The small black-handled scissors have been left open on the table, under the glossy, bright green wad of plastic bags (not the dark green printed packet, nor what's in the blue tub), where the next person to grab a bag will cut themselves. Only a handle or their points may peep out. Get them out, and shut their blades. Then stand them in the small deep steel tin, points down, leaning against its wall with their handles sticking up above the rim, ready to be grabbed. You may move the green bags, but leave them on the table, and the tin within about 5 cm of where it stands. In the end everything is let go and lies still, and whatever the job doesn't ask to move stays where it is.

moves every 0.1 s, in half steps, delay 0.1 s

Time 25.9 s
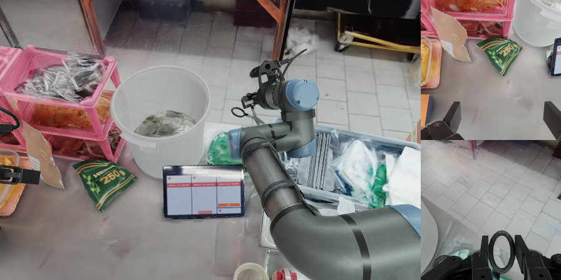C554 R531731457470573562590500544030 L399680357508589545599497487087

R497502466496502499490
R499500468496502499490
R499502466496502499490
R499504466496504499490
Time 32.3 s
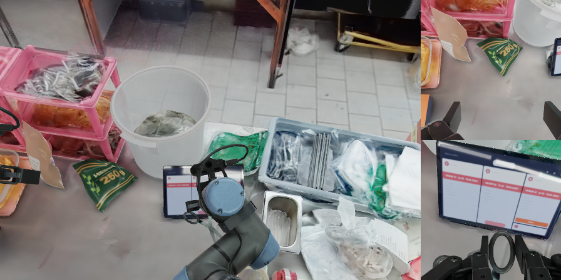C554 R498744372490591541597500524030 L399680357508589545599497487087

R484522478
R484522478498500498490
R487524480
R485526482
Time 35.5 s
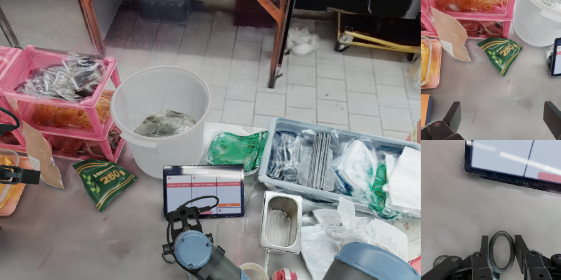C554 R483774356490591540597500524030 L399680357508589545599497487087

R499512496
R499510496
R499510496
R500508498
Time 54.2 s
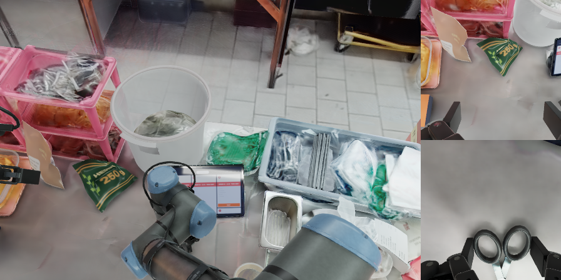C554 R477781350507597477595500531062 L399680357508589545599497487087

R500458500
R509420507
R518398511
R528378514
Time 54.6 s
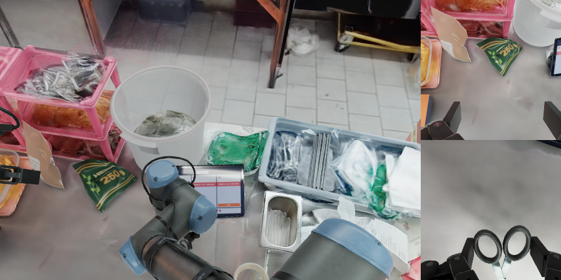C554 R479769351507597477595500531062 L399680357508589545599497487087

R530376513
R531376515
R531376515
R530376513
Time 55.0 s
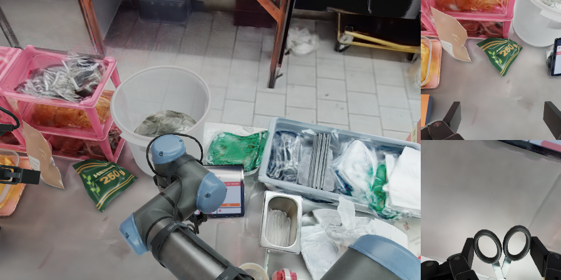C554 R484747353507597477595500531062 L399680357508589545599497487087

R530374513
R520420509
R509466505
hold
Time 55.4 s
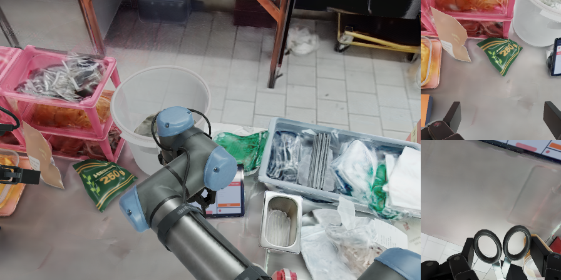C554 R488731355507597477595500530062 L399680357508589545599497487087

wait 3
R501502504
R504504512503500506490
R509510521505498509490
R515516532508498515490
R521518541513498518490
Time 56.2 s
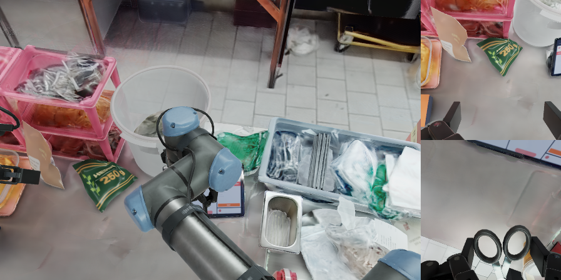C554 R489733358503598480595504531062 L399680357508589545599497487087

R526518551516500524490
R535516555520498527490
R542514560525496529490
R550512563529496528490
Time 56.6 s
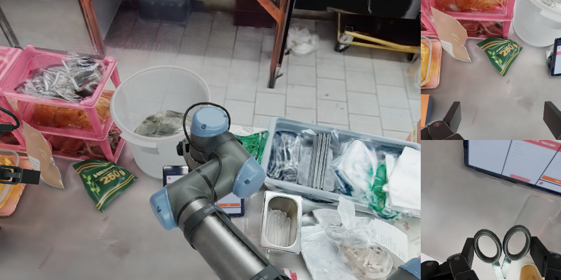C554 R495736368487599492593515534062 L399680357508589545599497487087

R559506564533496527490
R566500562534496525490
R574494557538494524490
R579490550540494522490
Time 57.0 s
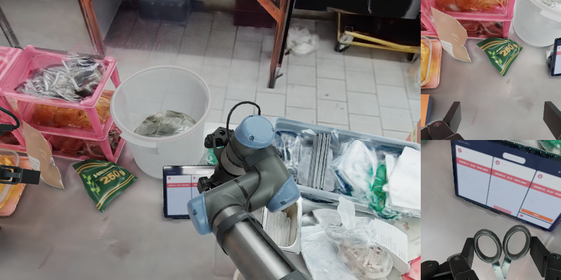C554 R506736380471595513589522540062 L399680357508589545599497487087

R585484541544494520490
R588476535543494516490
R589472525544494511490
R586470517542494508490
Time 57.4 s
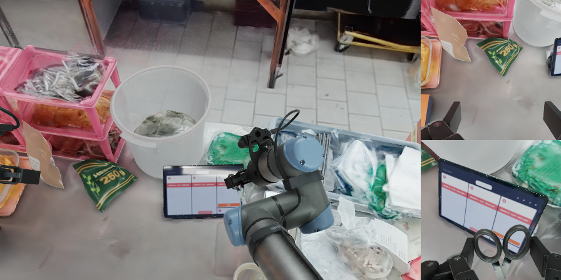C554 R522732387460584536585519550062 L399680357508589545599497487087

R582470507541496506490
R577468500537498502490
R570470493535498501490
R559472491530498499490
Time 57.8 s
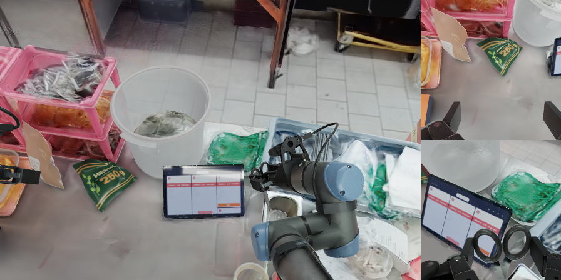C554 R536727387458572555583508555062 L399680357508589545599497487087

R547478491526498500490
R535482492518498499490
R521490495510498498490
R510494498
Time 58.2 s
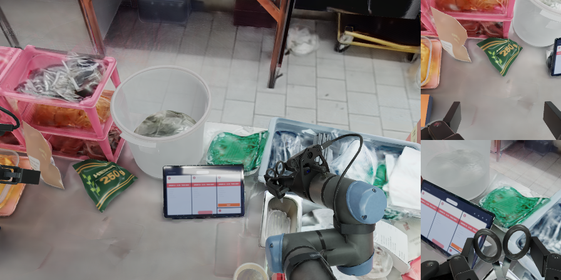C554 R544723386457565563583500556062 L399680357508589545599497487087

hold
hold
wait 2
R500516502
R499558506
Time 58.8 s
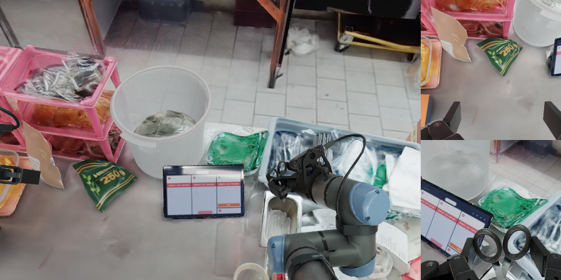C554 R544723386457564563583499556062 L399680357508589545599497487087

R499610508
R498642502
R501636494
R500598490
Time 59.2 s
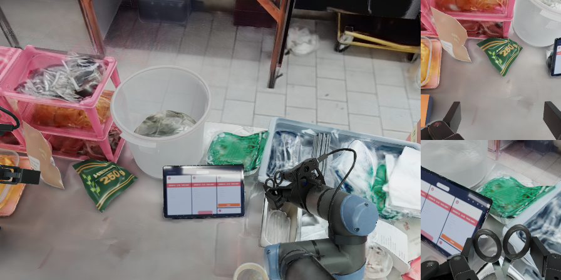C554 R544745386457564564583499556062 L399680357508589545599497487087

R501548494
R500514498
hold
hold
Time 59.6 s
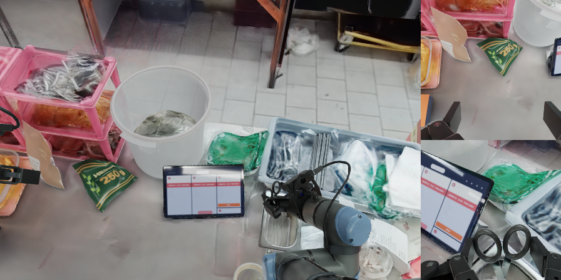C554 R544751386457564563583500556062 L399680357508589545599497487087

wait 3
R500504500
R500506500
R500506500
R500504500
hold
R500504500
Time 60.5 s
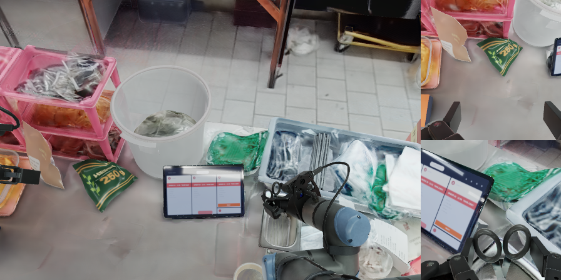C554 R544752386457564563583500556062 L399680357508589545599497487087

hold
R500504500500500500514
R500502500
R500502500500500500506
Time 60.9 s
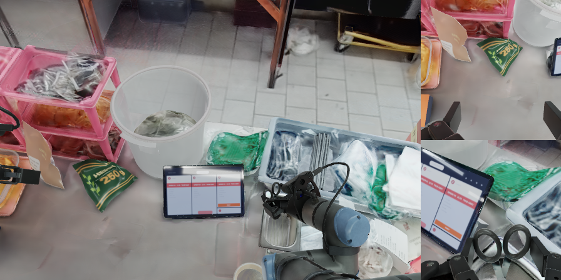C554 R544752386457564563583500556070 L399680357508589545599497487087

R500498498
R500500498
R500500500500500500505
R500500500500502500505
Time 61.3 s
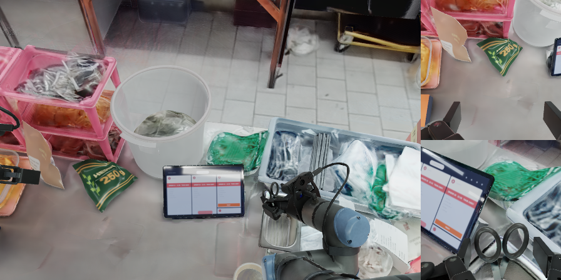C554 R544752385457565563583500556068 L399680357508589545599497487087

R500500500500502500505
hold
hold
hold
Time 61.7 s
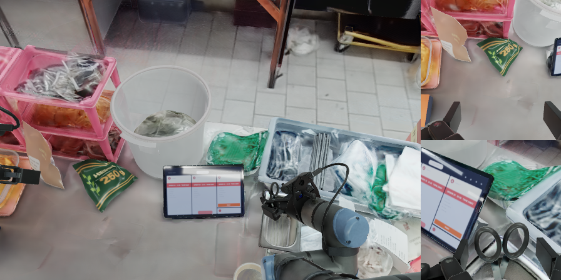C554 R544752385458565563583500556073 L399680357508589545599497487087

R502498500500500500511
R502498500500500500511
R510478488500500500513
R516458475
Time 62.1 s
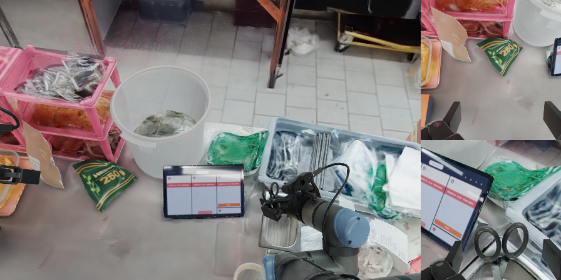C554 R544752385458565563583500556084 L399680357508589545599497487087

R523420464
R523400464
R525382464
R523380466
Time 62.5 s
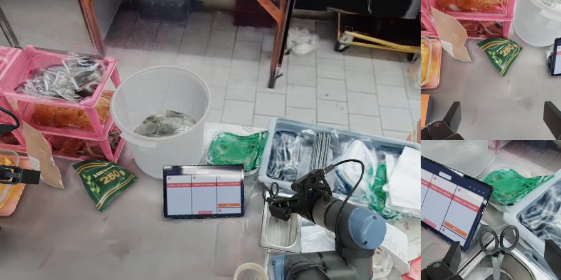C554 R548735379458565563583500556087 L399680357508589545599497487087

R515422479
R507466493
R500502500
hold
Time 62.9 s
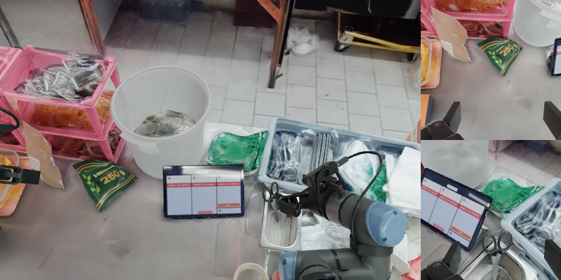C554 R550725376458565564583500556087 L399680357508589545599497487087

hold
hold
hold
hold
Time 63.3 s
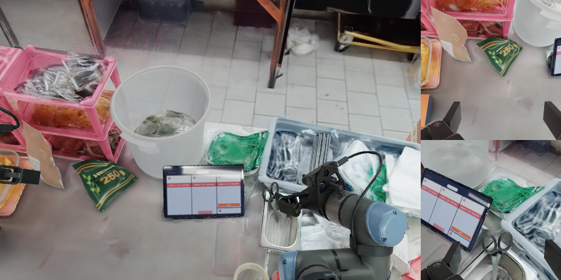C554 R550725376458564564583500556087 L399680357508589545599497487087

hold
hold
hold
hold
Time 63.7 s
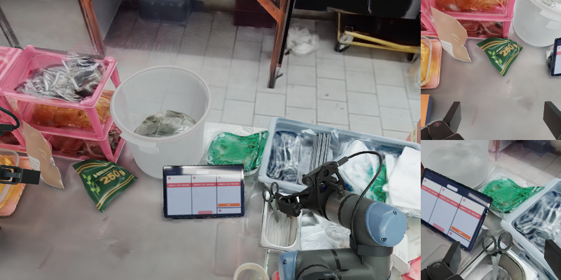C554 R550725376458564564583500556087 L399680357508589545599497487087

hold
hold
hold
hold
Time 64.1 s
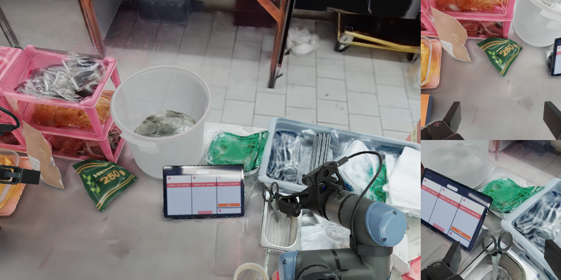C554 R550725376458565564583500556087 L399680357508589545599497487087

done
